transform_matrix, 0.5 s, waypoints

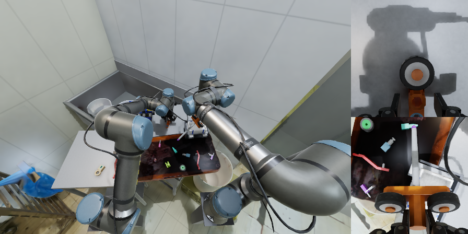R 450 -238 280, -1 -1 -100, 91 41 -1, 23. L 612 -36 35, 0 0 -100, -32 -95 0, 46. Camera -92 -51 951, 63 -4 -77, -4 -100 2
right matrix: -0.408 0.913 -0.007 0.450 0.913 0.408 -0.006 -0.238 -0.003 -0.009 -1.000 0.280; gripper: 0.023
left matrix: 0.946 -0.323 -0.001 0.612 -0.323 -0.946 0.002 -0.036 -0.001 -0.001 -1.000 0.035; gripper: 0.046

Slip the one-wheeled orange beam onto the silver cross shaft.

right matrix: -0.407 0.913 -0.007 0.450 0.914 0.407 -0.007 -0.238 -0.004 -0.010 -1.000 0.281; gripper: 0.000
left matrix: 0.947 -0.322 -0.001 0.612 -0.322 -0.947 0.002 -0.036 -0.002 -0.001 -1.000 0.035; gripper: 0.000
